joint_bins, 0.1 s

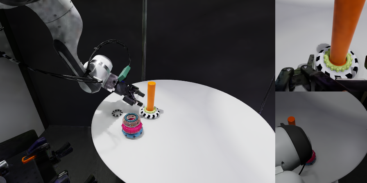R joints 12 35 -3 -114 -97 131 -33, 670 -40 82, 54 -69 -49, -80 -60 -2, 88. Camera 185 -493 500, 61 63 -48, 71 -70 -1

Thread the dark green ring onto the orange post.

128 116 127 115 125 129 130 255
